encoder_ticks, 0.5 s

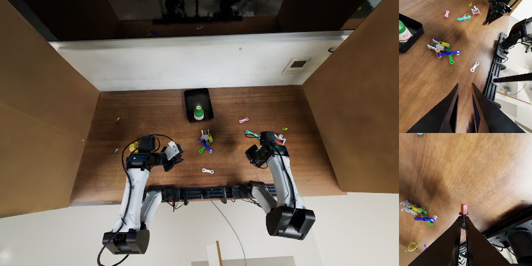R joints -9 64 43 -65 -9 48, 183 -249 116, 10 14 -98, -82 -55 -16, 8. L joints -1 57 49 -67 44 52, 173 125 202, 15 -70 -70, -88 -42 23, 22. Camera 28 26 910, 37 0 -93, -4 -100 -1
1942,2771,2542,1304,1946,2599,8,2033,2693,2602,1284,2552,2639,22

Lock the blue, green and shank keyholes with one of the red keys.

2032,2704,2496,1358,1837,2433,0,2033,2693,2602,1284,2552,2639,23
